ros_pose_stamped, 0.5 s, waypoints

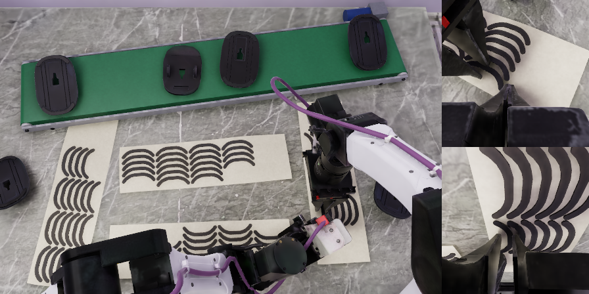R 251 -218 14, -1 -1 -100, 8 -100 1, 14. L 193 -211 20, 53 -78 -33, -84 -54 -7, 0. Camera 2 -5 863, 39 -1 -92, 3 -100 2
right_pose: {position: {x: 0.2509, y: -0.2182, z: 0.0144}, orientation: {x: 0.999, y: 0.042, z: -0.005, w: 0.004}}
right_gripper: {position: 0.0145}
left_pose: {position: {x: 0.1931, y: -0.2110, z: 0.0202}, orientation: {x: 0.707, y: -0.409, z: 0.521, w: 0.249}}
left_gripper: {position: 0.0000}

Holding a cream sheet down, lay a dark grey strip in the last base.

right_pose: {position: {x: 0.2539, y: -0.2170, z: 0.0257}, orientation: {x: 0.999, y: 0.042, z: 0.014, w: 0.001}}
right_gripper: {position: 0.0000}
left_pose: {position: {x: 0.1903, y: -0.2041, z: 0.0041}, orientation: {x: 0.717, y: -0.425, z: 0.501, w: 0.233}}
